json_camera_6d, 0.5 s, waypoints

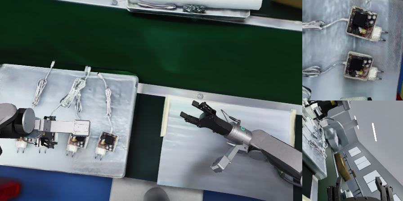R 120 29 835, -87 -47 -13, 37 -46 -81, 70. L -313 104 880, 0 20 98, -2 98 -20, 59. Camera 981, 0 -21 -98
{"right": {"position": [0.120, 0.029, 0.835], "rotation": [-0.324, 0.755, -0.571, 0.365, -0.457, -0.811], "gripper": 0.070}, "left": {"position": [-0.313, 0.104, 0.880], "rotation": [1.000, 0.018, -0.006, -0.019, 0.979, -0.204], "gripper": 0.059}}

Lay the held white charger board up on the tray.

{"right": {"position": [0.120, 0.029, 0.835], "rotation": [-0.322, 0.755, -0.571, 0.365, -0.457, -0.811], "gripper": 0.070}, "left": {"position": [-0.315, 0.120, 0.916], "rotation": [1.000, 0.012, -0.003, -0.012, 0.977, -0.211], "gripper": 0.024}}
